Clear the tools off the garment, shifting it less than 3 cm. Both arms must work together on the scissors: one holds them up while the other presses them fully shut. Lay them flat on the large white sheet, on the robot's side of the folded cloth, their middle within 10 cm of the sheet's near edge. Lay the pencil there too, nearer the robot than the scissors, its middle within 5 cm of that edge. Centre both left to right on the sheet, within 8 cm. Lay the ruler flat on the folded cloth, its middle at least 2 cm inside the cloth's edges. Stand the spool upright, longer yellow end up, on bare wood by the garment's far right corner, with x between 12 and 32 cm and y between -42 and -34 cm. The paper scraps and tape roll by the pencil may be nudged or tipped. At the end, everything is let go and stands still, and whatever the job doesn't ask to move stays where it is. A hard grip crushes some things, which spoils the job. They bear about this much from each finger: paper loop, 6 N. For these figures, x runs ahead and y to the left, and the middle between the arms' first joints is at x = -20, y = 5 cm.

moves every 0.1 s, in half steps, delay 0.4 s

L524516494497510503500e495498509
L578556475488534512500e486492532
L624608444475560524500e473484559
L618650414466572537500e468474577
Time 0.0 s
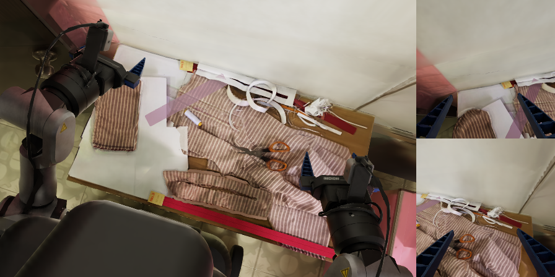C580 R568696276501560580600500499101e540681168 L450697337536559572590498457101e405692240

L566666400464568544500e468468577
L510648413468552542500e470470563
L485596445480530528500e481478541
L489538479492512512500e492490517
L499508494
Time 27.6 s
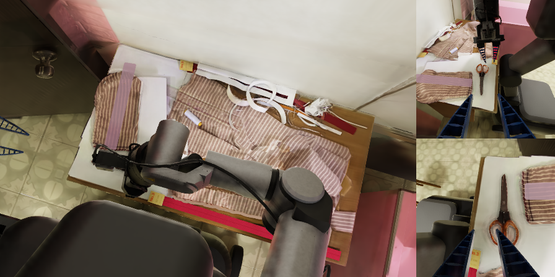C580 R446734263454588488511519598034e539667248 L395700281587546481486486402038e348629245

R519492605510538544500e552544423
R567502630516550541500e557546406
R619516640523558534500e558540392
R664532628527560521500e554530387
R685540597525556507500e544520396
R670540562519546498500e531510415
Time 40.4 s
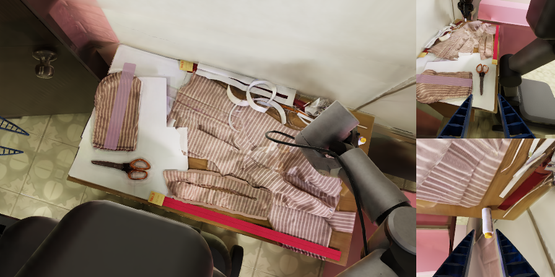C580 R601736290556583505498495600033e576645233 L395700281587546481486486402039e348629245

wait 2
R497502503501500502500e499502498
R485504511503500507500e497506499
R468510522504502514500e494514502
R451514534504502520500e489522505
R439516541507502527500e486528504
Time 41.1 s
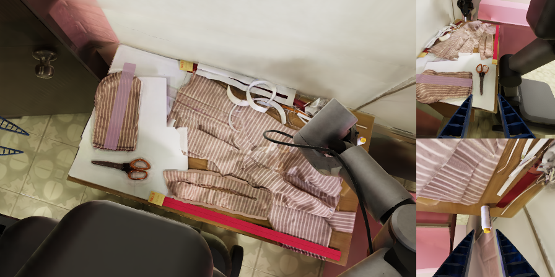C580 R599734290556583505498495600033e577642234 L395700281587546481486486402039e348629245

R432518545510504533500e486532502
R428518544509506535500e481536502
R424514546510508539500e478540501
R426512545512510543500e480542498
R432510540512510543500e480540493
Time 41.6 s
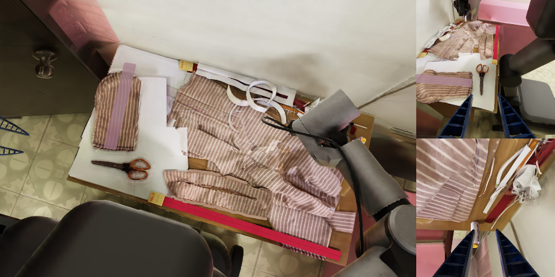C580 R589736298541591509500490599033e575646234 L395700281587546481486486402039e348629245

R441510534514512542500e479540492
R448508531514514542500e480540489
R457508523513514540500e480538489
R467506519512516538500e483534486
R477506512510514533500e484528487
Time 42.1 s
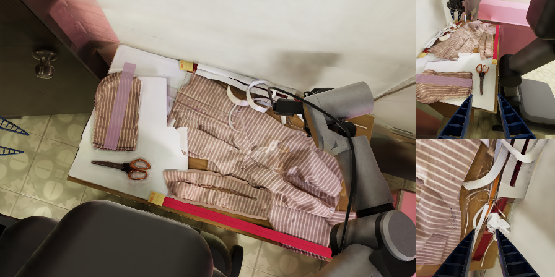C580 R570739310508598517511482598033e570656234 L395700281587546481486486402039e348629245

R486504508508512525500e486524488
R491504504508510518500e491518489
R494504502505506511500e494512492
R497504499501504506500e497504497
hold
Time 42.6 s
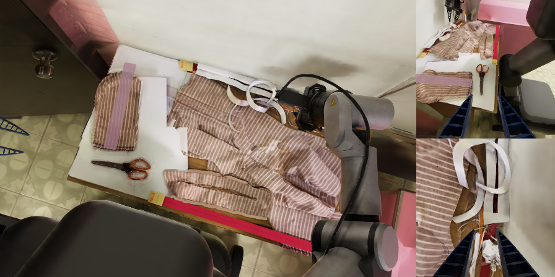C580 R561740316479594529529478593033e565664231 L395700281587546481486486402039e348629245

hold
hold
hold
R502510499500500500484
R504518498500500500484
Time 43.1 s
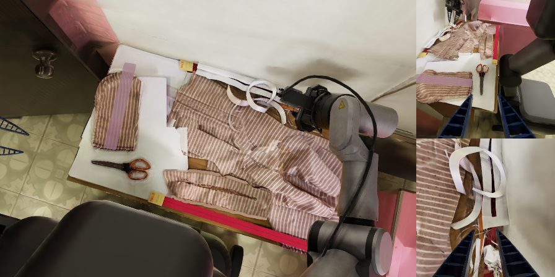C580 R560740316474591532534478591033e564666230 L395700281587546481486486402039e348629245

R504520498500500500491
R504516498
R502514499
R501514502
R499514503
R498512501
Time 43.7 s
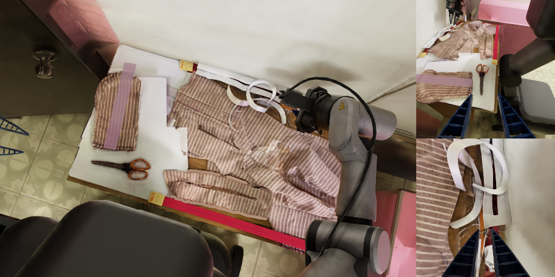C580 R561743316474591532534478591018e563666230 L395700281587546481486486402039e348629245

R498510501
R498508501
R498506501
R498506501
R498508501
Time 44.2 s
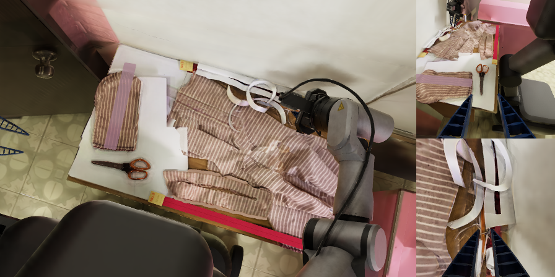C580 R562747316474591532534478591018e562667231 L395700281587546481486486402039e348629245

R498510501
R498510501
R498508501
R499508503
R499508503
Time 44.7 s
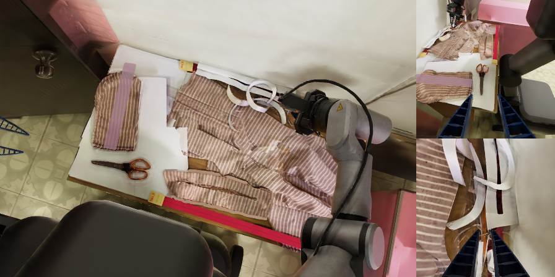C580 R562749316474591532534478591018e562667232 L395700281587546481486486402039e348629245

R498508501
R498506501
hold
hold
hold
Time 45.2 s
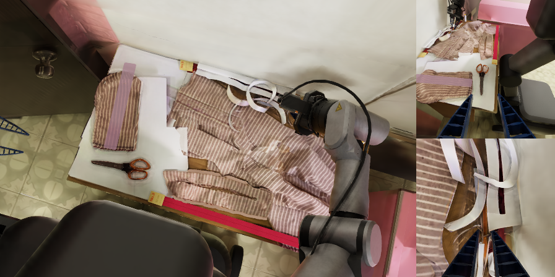C580 R562751316474591532534478591018e561667233 L395700281587546481486486402039e348629245

hold
R498500501500498500482
R498500501500498500482
R500500500500500500495
hold
hold
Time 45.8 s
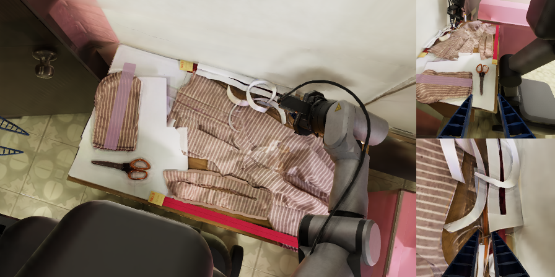C580 R562751316474591532534478591012e560667233 L395700281587546481486486402039e348629245

hold
R507490495
R511480491
R514474492
R512478493
R516482491
R519484488
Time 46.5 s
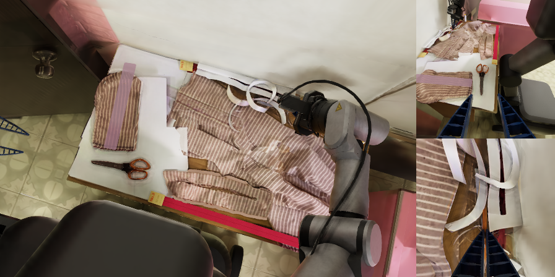C580 R562750315473591532533478592002e561667233 L395700281587546481486486402039e348629245

R522482486
R519484489
R518482490
R513478490
R515474489
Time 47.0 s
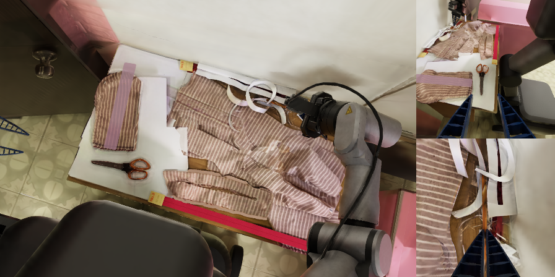C580 R566745313473591532533478592002e565666229 L395700281587546481486486402039e348629245

R511478491
R510476493
R506474493e522482486
R508470492e524478485
R509476492
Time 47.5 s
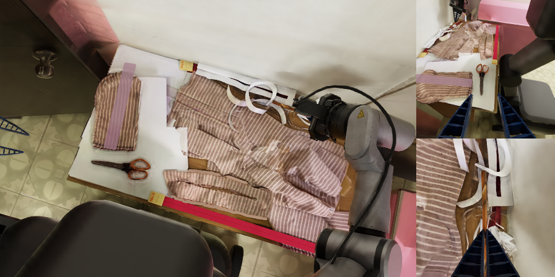C580 R569740310473591532533478592002e568665226 L395700281587546481486486402039e348629245

R505488496
hold
hold
hold
hold
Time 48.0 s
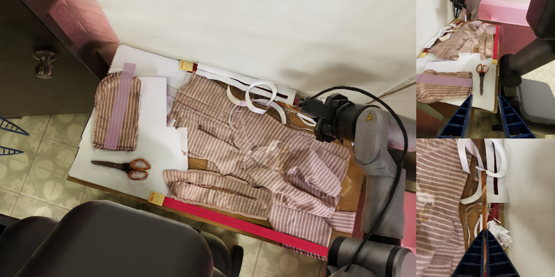C580 R570734308474591532533478592002e572662223 L395700281587546481486486402039e348629245

R496500502e498500501
R483500507e496502506
R463504516499500503499e492502512
R442506523497500503499e487504521
R426504530497500503499e482506525
R408502533500500504499e480506528
R391500536498500505499e477506532
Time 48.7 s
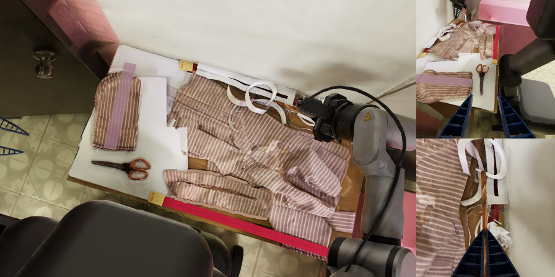C580 R568734309473591532534478591002e572662223 L395700281587546481486486402039e348629245

R379500533498498505499e471504539
R364496533498498505499e467504540
R354496524498496505499e464502542
R342492518499494507499e462500543
R337492507499496507499e458498544
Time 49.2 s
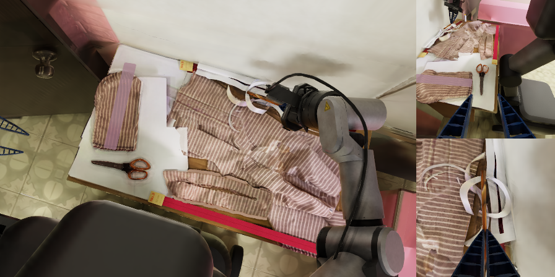C580 R546735316469590530538483591002e567663230 L395700281587546481486486402039e348629245

R332490494498494505499e456496545
R330488480498492505499e452492545
R332488470498492505499e451490543
R339490456496492506499e450488541
R348492441495492504499e449486539
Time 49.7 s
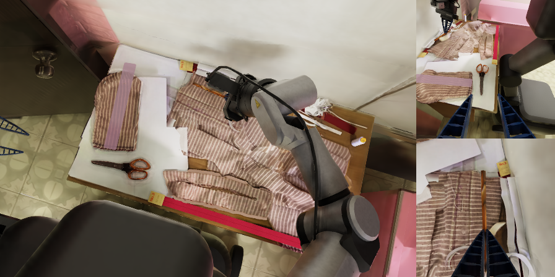C580 R508734320463589527539489591002e557663241 L395700281587546481486486402039e348629245

R360496428497490503499e450484537
R371500418496490502499e451484532
R388506411494490501499e450484530
R402508409494490501499e453482527
R421512408494490501499e456482523
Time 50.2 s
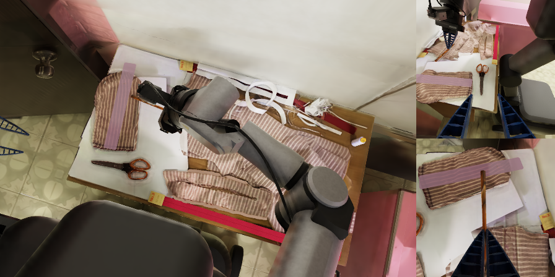C580 R467732308457588521537496593002e545661251 L395700281587546481486486402039e348629245

R436514408495490498499e459482520
R451516412494492496499e461484517
R463516420494492496499e464484513
R476518430496494495499e470486511
R485516441497494497499e475488508
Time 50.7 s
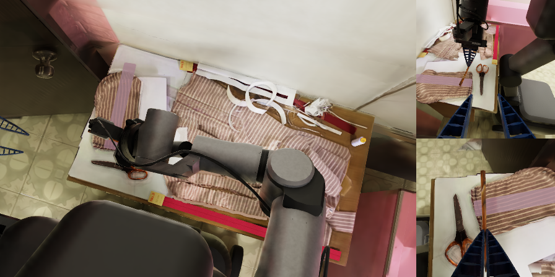C580 R441734285455588512532503595002e533657257 L395700281587546481486486402039e348629245

R490514452497494497499e481490506
R495510467e485492504
R496506480e491494504
R499502492e496496502
hold
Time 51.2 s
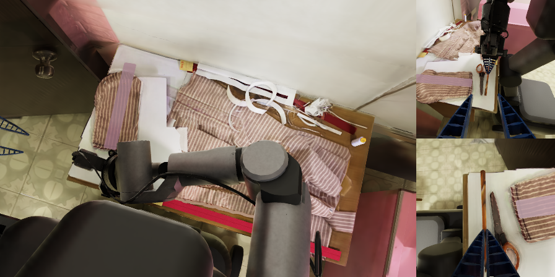C580 R434739266457590505529508595002e525654260 L395700281587546481486486402039e348629245

hold
hold
hold
hold
hold
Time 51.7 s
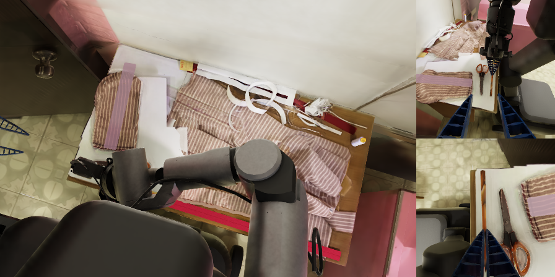C580 R433740263457590504528509596002e524653261 L395700281587546481486486402039e348629245

R500508500
R500516500
R500518500
R500516500
R500514500498502501499
R501514497
R501512497
R499512498e502520488
R500510500e502522488
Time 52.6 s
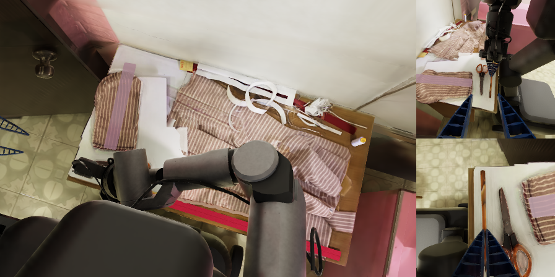C580 R433743263457590505528508596002e523655260 L395700281587546481486486402039e348629245

R499510498
R498510501
R498510501
R500510500
R502510499
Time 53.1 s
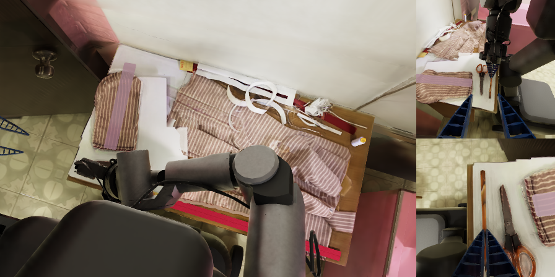C580 R433746263457590504528509596002e523658258 L395700281587546481486486402039e348629245

R502510499
R499510498499502498499e500518489
R499510498e501520487
R497504497
hold
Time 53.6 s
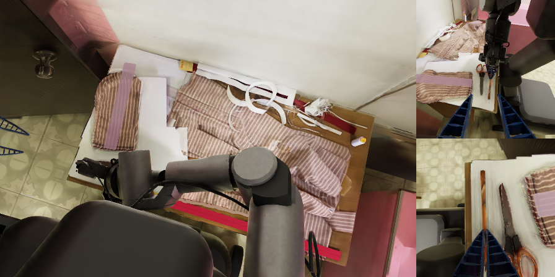C580 R433748263457590504529509595002e523659258 L395700281587546481486486402039e348629245

hold
hold
R501502502500500500523
R500502500500500500523
R500500500500500500515
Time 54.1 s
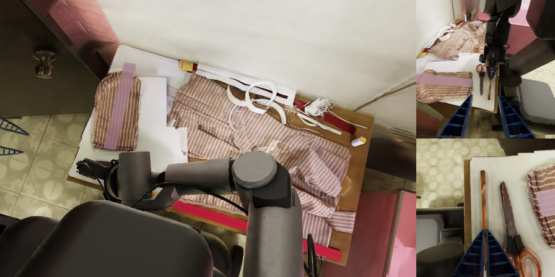C580 R433749262458591505529509595002e523662256 L395700281587546481486486402039e348629245

hold
hold
hold
hold
R500488500
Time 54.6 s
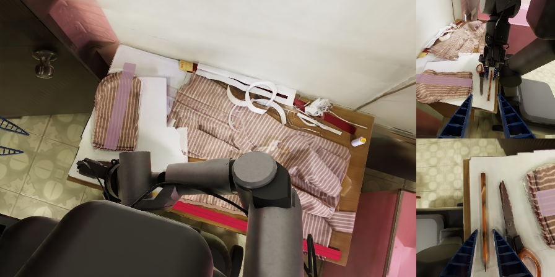C580 R433749263458591505529509595023e523662256 L395700281587546481486486402039e348629245

R500476500
R501470502
R501470502
R501476502
R501476502
R503472503
R502470504
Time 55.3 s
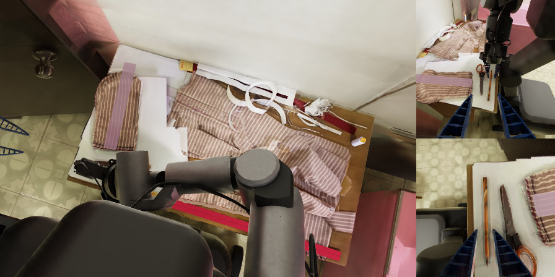C580 R433745262458591504529509595023e524660257 L395700281587546481486486402039e348629245

R502472504
R501476502
R501488502
hold
hold
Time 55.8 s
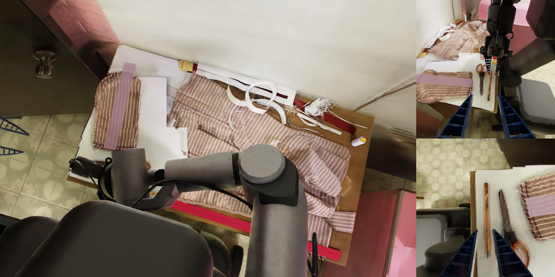C580 R433738262458591504529509595023e525657259 L395700281587546481486486402039e348629245

hold
hold
hold
hold
hold
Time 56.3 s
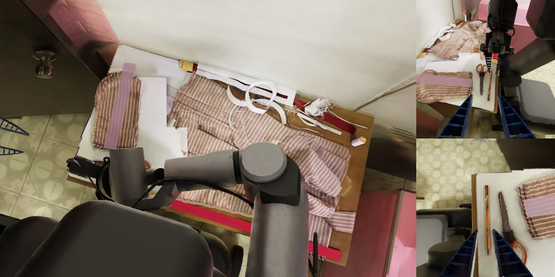C580 R433736263458591505529509595023e525656260 L395700281587546481486486402039e348629245

hold
hold
hold
hold
hold
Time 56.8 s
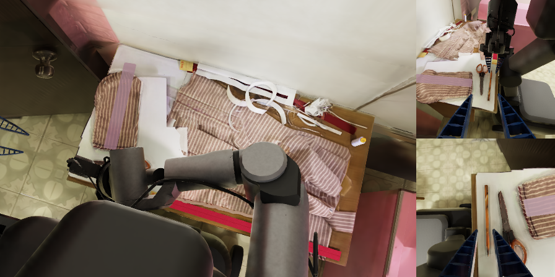C580 R433736263458591505529509595023e525656260 L395700281587546481486486402039e348629245

hold
hold
hold
hold
hold
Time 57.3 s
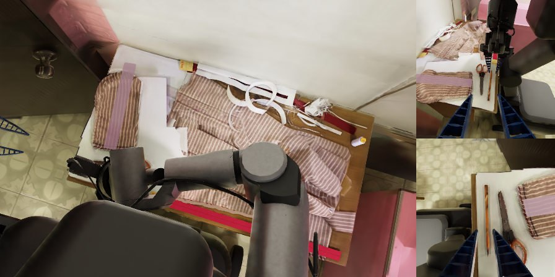C580 R433736263458591505529509595023e525656260 L395700281587546481486486402039e348629245

done
